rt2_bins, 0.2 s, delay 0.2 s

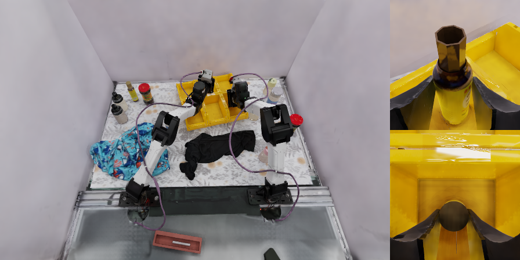R 548 -181 42, 75 17 -64, 22 -98 0, 28. L 652 -53 115, 92 -38 0, -38 -92 -2, 39. Camera -188 19 949, 51 2 -86, -1 -100 -3

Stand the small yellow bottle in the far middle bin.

0 127 127 130 128 128 128 147 128 128 128 129 128 128 103
